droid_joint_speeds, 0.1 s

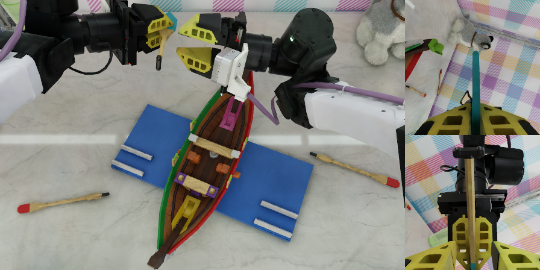R joints 26 114 72 58 -58 -54, 395 45 296, 9 99 14, 36 -16 92, 29. L joints -13 99 80 -7 48 -84, 443 79 281, 42 -85 -31, 36 -16 92, 5. Camera 12 2 714, 46 3 -89, 1 -100 -2

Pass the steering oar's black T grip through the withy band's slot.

[-0.01, 0.03, 0.02, 0.04, -0.03, 0.03, 0.69, 0.00, 0.00, 0.00, 0.00, 0.00, 0.00, 1.00]
